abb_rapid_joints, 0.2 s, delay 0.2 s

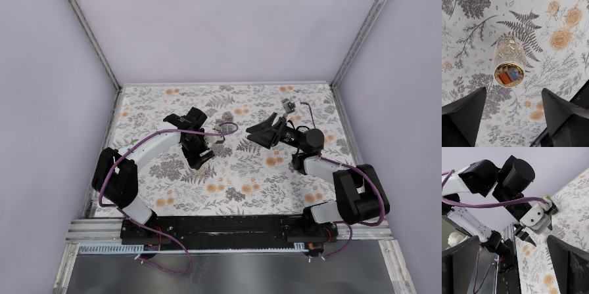R joints 14 79 28 77 -56 65, 256 -75 289, 28 93 24, 75 -6 -65, 86. L joints -34 92 70 -56 12 32, 245 127 117, 7 -29 -96, -92 -38 5, 71. Camera -196 25 966, 51 0 -86, -1 -100 -1
T_ROB_R: MoveAbsJ [13.9,78.7,28.0,76.9,-56.0,64.9], vmax, fine, tool0;
T_ROB_R: g_MoveTo 86.4;
T_ROB_L: MoveAbsJ [-33.8,92.0,70.2,-55.9,11.9,32.3], vmax, fine, tool0;
T_ROB_L: g_MoveTo 71.1;

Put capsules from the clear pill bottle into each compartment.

T_ROB_R: MoveAbsJ [14.9,78.0,25.7,78.1,-52.7,66.4], vmax, fine, tool0;
T_ROB_R: g_MoveTo 86.5;
T_ROB_L: MoveAbsJ [-34.5,89.9,69.5,-51.7,11.6,31.1], vmax, fine, tool0;
T_ROB_L: g_MoveTo 71.9;
